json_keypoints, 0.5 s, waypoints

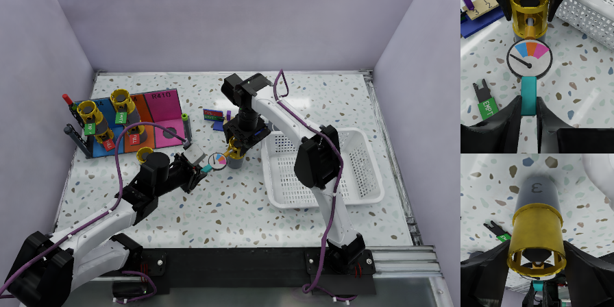R 341 -9 112, 0 2 -100, -76 -64 -1, 56. L 246 99 122, 59 -70 -40, -76 -65 1, 18. Camera -165 19 967, 49 -1 -87, -1 -100 0
{"right": {"points": [341.1, -11.5, 232.0, 369.8, 15.4, 112.4, 311.8, -33.5, 111.6]}, "left": {"points": [175.0, 182.9, 169.9, 232.0, 86.6, 122.6, 260.8, 111.3, 122.1]}}

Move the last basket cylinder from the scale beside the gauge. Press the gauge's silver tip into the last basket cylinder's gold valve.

{"right": {"points": [339.7, -6.6, 225.8, 361.6, 14.9, 105.7, 314.7, -26.2, 105.9]}, "left": {"points": [131.7, 198.0, 149.3, 191.3, 101.2, 109.5, 207.4, 113.2, 109.5]}}
